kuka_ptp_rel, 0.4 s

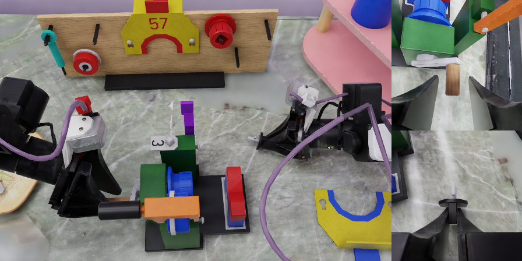R joints 2 115 52 12 -66 -46, 379 -149 32, 23 92 -32, 97 -26 -3, 10. L joints -10 86 57 -57 63 63, 215 129 141, -12 -88 -45, -94 -5 35, 44. Camera 5 -10 706, 51 1 -86, 1 -100 -1

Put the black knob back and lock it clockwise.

R: PTP_REL {A1 0.01, A2 0.12, A3 -0.29, A4 0.38, A5 -0.02, A6 0.04}
R: GRIP(0.0)
L: GRIP(44.1)
